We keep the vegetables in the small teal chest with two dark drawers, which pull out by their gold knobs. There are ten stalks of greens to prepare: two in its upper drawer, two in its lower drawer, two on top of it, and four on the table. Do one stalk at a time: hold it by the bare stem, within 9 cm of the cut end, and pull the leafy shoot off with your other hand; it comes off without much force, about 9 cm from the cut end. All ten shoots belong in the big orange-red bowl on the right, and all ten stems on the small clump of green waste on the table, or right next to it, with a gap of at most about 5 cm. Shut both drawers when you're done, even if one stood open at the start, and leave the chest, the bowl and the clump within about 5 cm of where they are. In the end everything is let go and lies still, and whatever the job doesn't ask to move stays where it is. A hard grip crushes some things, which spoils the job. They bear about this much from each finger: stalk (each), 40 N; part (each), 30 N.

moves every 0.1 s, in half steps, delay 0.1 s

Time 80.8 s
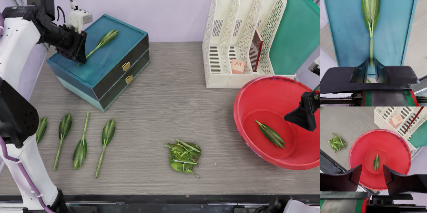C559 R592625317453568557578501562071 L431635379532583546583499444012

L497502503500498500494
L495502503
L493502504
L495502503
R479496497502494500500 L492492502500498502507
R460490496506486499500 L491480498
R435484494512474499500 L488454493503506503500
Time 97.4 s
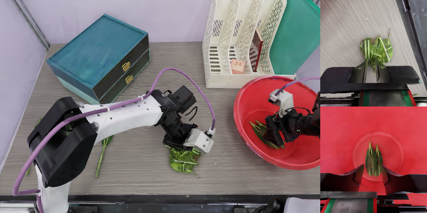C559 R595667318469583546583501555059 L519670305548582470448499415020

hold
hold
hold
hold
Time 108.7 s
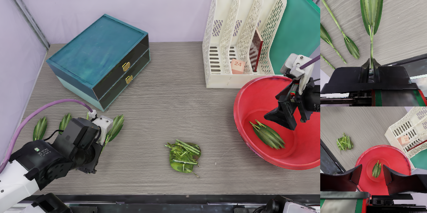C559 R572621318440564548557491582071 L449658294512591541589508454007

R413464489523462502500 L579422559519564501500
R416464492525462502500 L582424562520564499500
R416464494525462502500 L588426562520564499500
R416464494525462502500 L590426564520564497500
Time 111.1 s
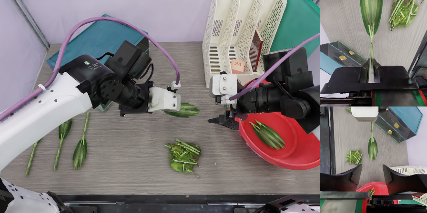C559 R531619316422556527510469595071 L486630324538589525493529405007

R494494510 L537468509509512485500
R494494508 L537468509509510485500
R494494508 L537468509509510485500
R496494507 L533468510509508485500
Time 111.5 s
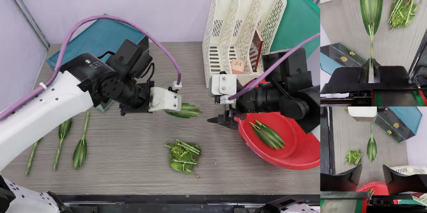C559 R531619317422556527510468594071 L487629323539589524490530405007

R497496505 L525478510507506488500
R499498504 L515488511504502493500
L508494508
L503496505
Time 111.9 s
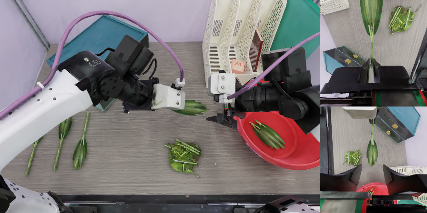C559 R531619317422555528511467594071 L490626324544586525489532406007

L501500504
hold
hold
hold
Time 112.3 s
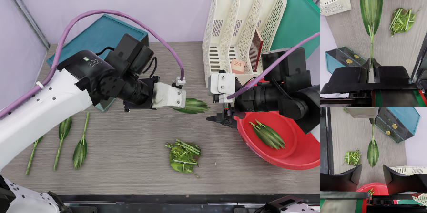C559 R531619318422555528511467594071 L491626325545586525489533406007

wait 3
R495512503
R492524510
R487534514
R488538517500504500500
R488532517
R490526519
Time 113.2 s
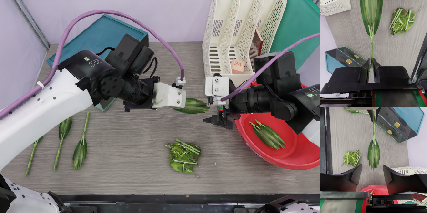C559 R529624319422556527511468594071 L491626325545586525489533406007

R490522519
R492522518
R491522515
R491520515
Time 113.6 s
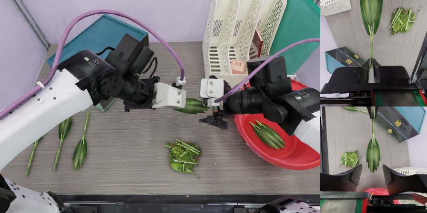C559 R527627321422556528511468594071 L491626325545586525489533406007

R494514510502500501494
R498510507500500502494
R499504504500502502488
R501502504500500502488
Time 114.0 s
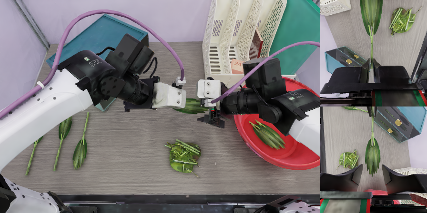C559 R526629322422555529511467594065 L491626325545586525489533406007

R500504502500500500488
R500504500500500500488
R500504500500500500488
R502502500500500500488
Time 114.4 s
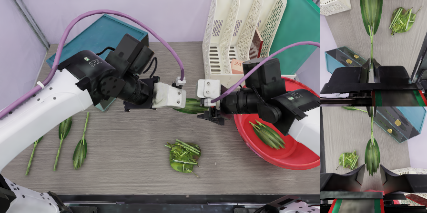C559 R526630322422555529512467594046 L491626325545586525489533406007

R502500500500500500488
R500498500500500500488
R500498500500500500494
R500498500500500500494
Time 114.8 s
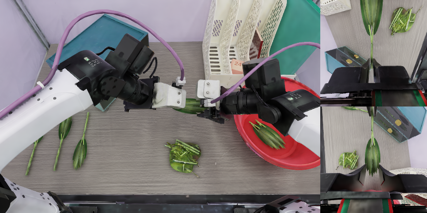C559 R526630322422555529512467594042 L491626325545586525489533406007

R510498499500500500494
R518498498500500500504
R521498495
R527498493
R529500491
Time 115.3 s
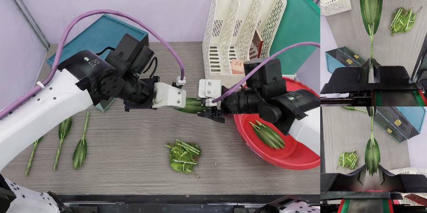C559 R527630323421554529512467594041 L491626325545585526490534406007

R526500489 L495502497
R526500487 L495502497
R521498484
R521496484
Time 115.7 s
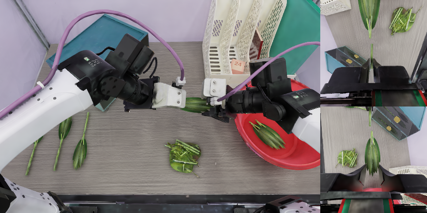C559 R530630323422555530513468594041 L491626325544586525489533406007

R515494484
R508494483
R502494483
R502494483
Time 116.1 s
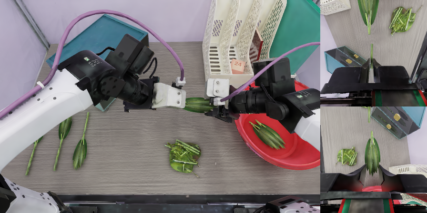C559 R532631323423556530513468594041 L491626325544586525489533406007

R502494485
R502494485
R503494487
R502496491
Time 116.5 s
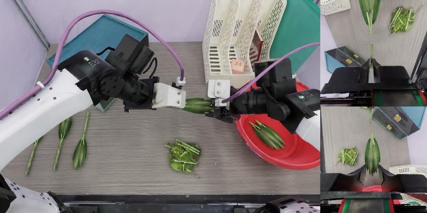C559 R532630322422555530512467594041 L491626325544586525489533406007

R500500494
hold
hold
hold
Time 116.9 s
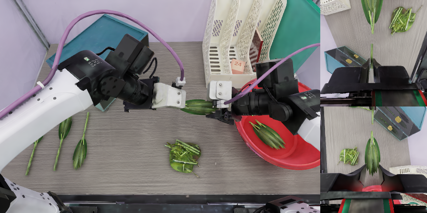C559 R533630321421555528511468594041 L491626325544586525489533406006

hold
R528500503496512501500 L511510493500502500500
R557500504490524501500 L519520487498504500500
R582498506484534500500 L531534478494510501500
R589498502479538499500 L545542472490516502500
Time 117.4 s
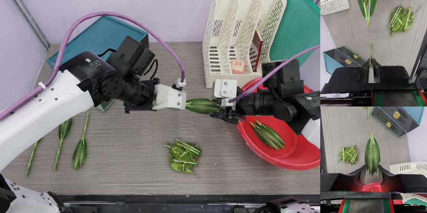C559 R538630322424555533518469593041 L491628324544587524488532406006

R570500499480532501500 L544538477490516502500
R570496499480532501500 L547544474488518501500
R575490502480534501500 L550544469486520501500
R569486503484532500500 L546536470487520499500
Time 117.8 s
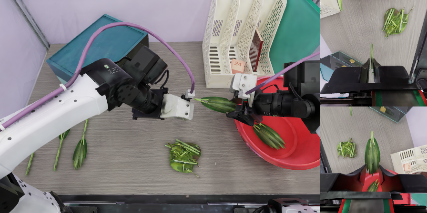C559 R551631322430559540533478592041 L496634320542589516482526405006

R574480506484534500500 L549540467487522499500
R576480508484534500500 L549538467487524499500
R570482509485532500500 L547530472489522497500
R577486510481534499500 L548532471487524499500
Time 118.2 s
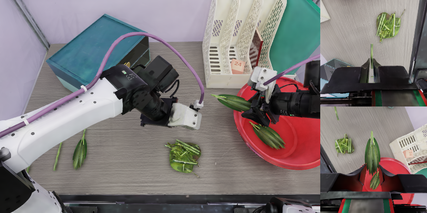C559 R564630322438562548551485585041 L502642315540592505473517405006

R581492509479536499500 L548530471487524497500
R577494510479534499500 L546520476491522496500
R583494510479536497500 L545518474491522496500
R586494507479538497500 L545516474491520496500
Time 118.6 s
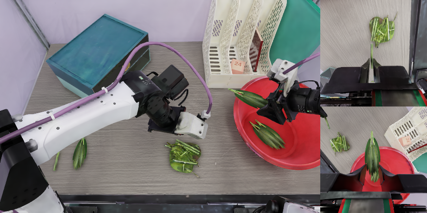C559 R575630323445565552563492577041 L506648311538593496466510407007

R578494507481534497500 L542512479492518494500
R586498507478536495500 L539518476491518496500
R588502507476538496500 L537520476489520497500
R580504507478534495500 L536514481491518496500
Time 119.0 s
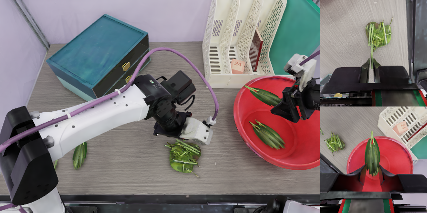C559 R585629323452569554573497568041 L509652309537593491461507408006

R581518504483528496500 L534514479491518496500
R579530501487520497500 L530514478491518496500
R579536503491516496500 L530512478491518496500
R571552505494508493500 L530516478491518496500
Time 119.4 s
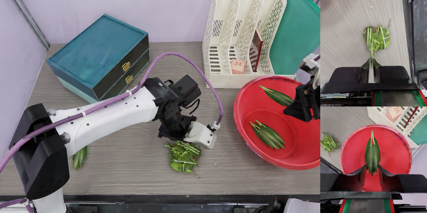C559 R598634323460573555583504556040 L513656307536592485456503410006

R557564506498502492500 L527518477489518499500
R543560508500498492500 L523514478491516498500
R533572506500498494504 L524514480493514496500
R527576508502498493500 L521516478493510496500
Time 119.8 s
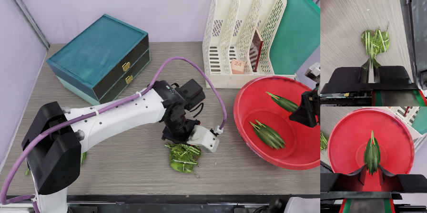C559 R603641322461575554584505554040 L515659306534592481452500412006

R520580507502498493500 L522520480495508495500
R519580510502498493500 L522526480495508495500
R520570514504498493500 L518532481495506497500
R520562514506500492500 L514534482495506497500
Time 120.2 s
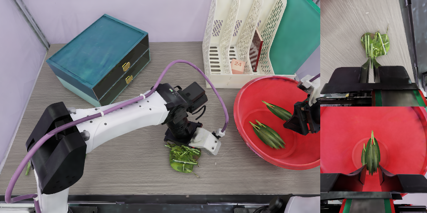C559 R604654321460575553583505555040 L517662305535592480450500413006

R520542514504500493500 L511526485495506497500
R517536512505500495500 L511524485495504497500
R518534514505500495500 L509522485495504497500
R515534509 L509520485495504497500
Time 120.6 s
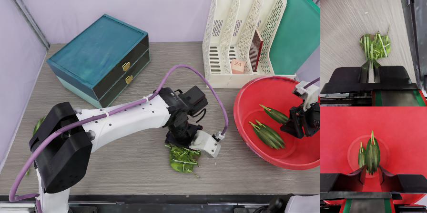C559 R605659321461575554583503555040 L517665305535592480450500413006

R510534506 L506522484496504499500
R510528508 L509520485496504499500
R510528508 L506520484494504500500
R508524506 L506518484494504500500
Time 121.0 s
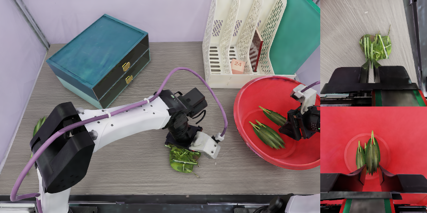C559 R606663321462575555583502555040 L518667305535592481450501414006

R508524506 L504518484494504500500
R507524504 L504518484494504500500
R507526504 L504520484494504500500
R507522504 L504516484496504499500
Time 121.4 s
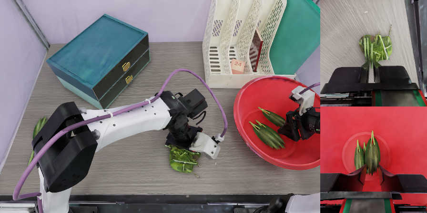C559 R606665321462575555583502555040 L518668305535592480450501414006

R505516505 L502514485496504499500
R505510505500500498521 L502510485496504499514
R505508505500500498521 L505506486496504499514
R505508503498500500517 L505504486496504499511
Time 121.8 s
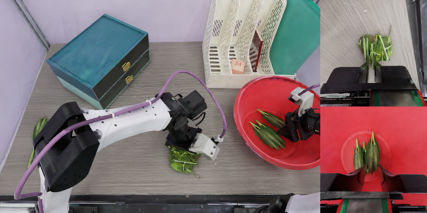C559 R606666321462575555583502555051 L518669305535592480450500414014

R505508503 L505504486496504499500
R505508503 L505504486496504499500
R505504503 L503504489
R505498505 L500504494
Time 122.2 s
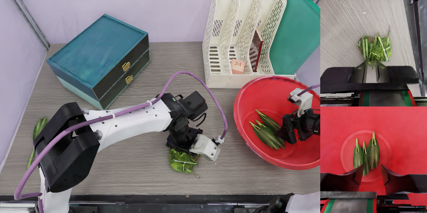C559 R606668321462575554583503555059 L518669303535591479449500414020

R505496505 L499504496
R505496505
R505496505
R505496505
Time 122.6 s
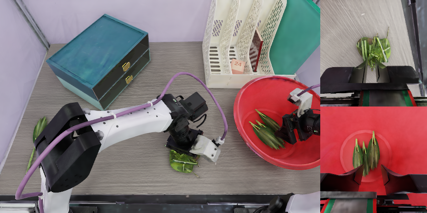C559 R606668321462575554583503555059 L518670303535591478448499414020

R505496505
R505496505
R503496503
R502496501
hold
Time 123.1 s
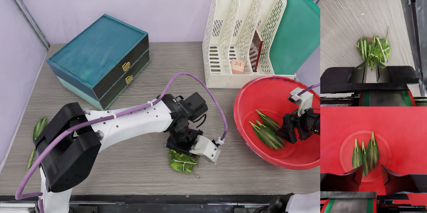C559 R607668322462575554583503555059 L518670303535591478448499414020

hold
R500470500 L495476503500494498500
R498442499 L487454505500488498500
R488416495502498500500 L473450509501480498500
R474402488 L460446512501470498500
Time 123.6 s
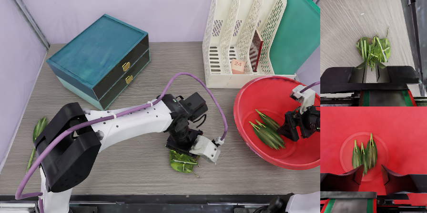C559 R608662324463575555583501555059 L518670302534591478449498414020

R462400479501496504500 L451444517503464495500
R462430479498496507500 L463448524506468492500
R453436477497494511513 L466456529508466492500
R442436475495492514513 L467464531509464494500
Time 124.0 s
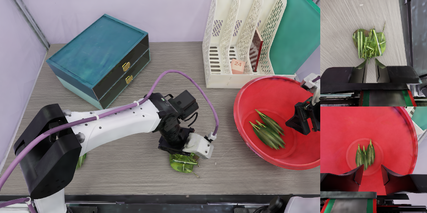C559 R607649323465574558583497555063 L511666302537591480460497408020

R434418477500490515509 L456468532509460494500
R440426484503490512500 L467468533511464493500
R438424483505490513500 L462466538513460493521
R433428480502490516500 L458468539512456491521
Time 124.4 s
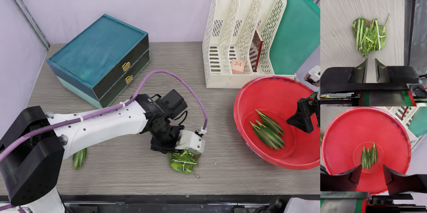C559 R603640322462573558582497558072 L505666302539591485472496404023

R435434481502490516500 L456470538513458493514
R436430483503492514500 L447472542513452493500
R437434481502492516500 L444470547515448492500
R448454482500494515500 L433474546514442490500
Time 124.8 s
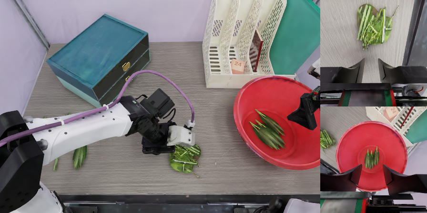C559 R598630321459570558579496561072 L496665305542591494491498400040

R459470486498496515500 L428474549514438490500
R466488486497498513500 L428474551514436490500
R468492489497498511500 L431476553514436490500
R471492491499498511500 L430478551515436492500
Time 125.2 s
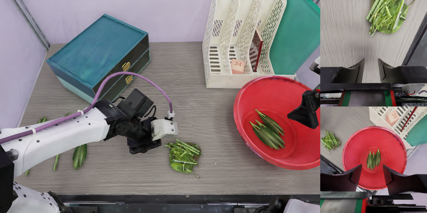C559 R596627320457569558579498562072 L486665307543590506515499401040

R471492491499498511500 L428478549515436492500
R475492492498498509500 L426478550515436492500
R484494494500500506500 L424478550515436492500
R491498496 L421478549515434494500
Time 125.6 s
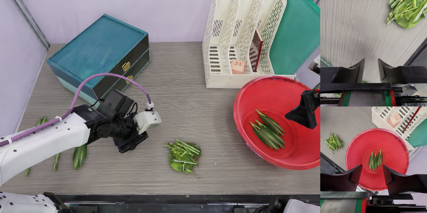C559 R593626319454568557578500562072 L474665311541589519541500409040

L423480546515436494500
L421480547515436494500
R502506500 L419482547515436494500
R502506500 L417482548515436494500
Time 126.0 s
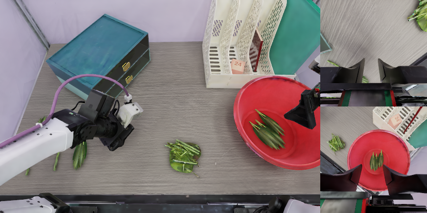C559 R592625319453567557578501562072 L463666314536588531564501424040

R502506500 L419482545515436494500
R502506500 L419480545516436496500
R502504500 L417480546516436496500
R502504500 L419480545516440496500
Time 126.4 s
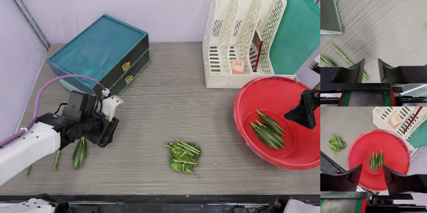C559 R592625319453567557578501562072 L450666318526587542585501447040

R502504500 L420482543516442496500
R502504500 L427482539514446499500
R502504500 L433480537514450499500
R502504500 L451478533515462500500
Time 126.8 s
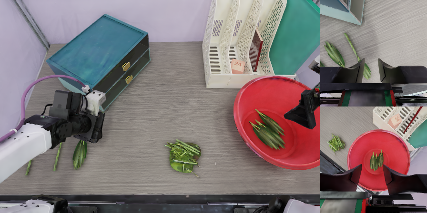C559 R592625319453567557578502562072 L441667320518586547594499466040

R502504500 L454480530515466500500
L455480528515468500500
L459482525513470501500
L459480527513472503500
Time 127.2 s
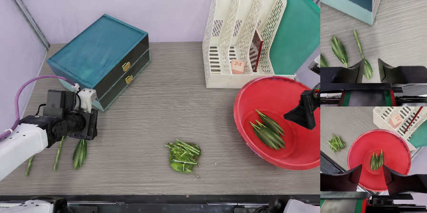C559 R592626319453568557578502562072 L436667322513586550598498478040

L463480526513474503500
L461480526513474503500
L465480525513478503500
L467482525513478503500
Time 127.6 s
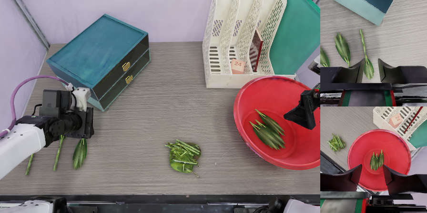C559 R592626319453568557578502562072 L433666323509586551599498485040

L467482523511478503500
L465482523511476503500
L469484522511480503500
L474484521511482503500
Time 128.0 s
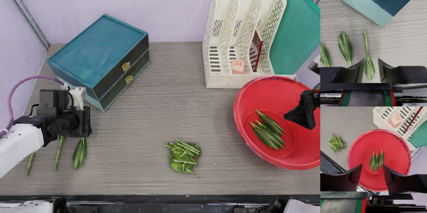C559 R592626319453568557578502562072 L431666323507585552600498490040

L478484520511486503500
L478484520510486506500
L480484517510488506500
L480484517510488506500
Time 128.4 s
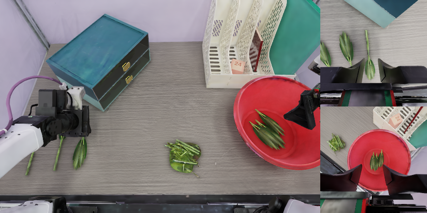C559 R592626319453568557578502562072 L430666324506585553600498492040

L482486517509490504500
L487486514509492502500
L492488510506496500500
L500490506
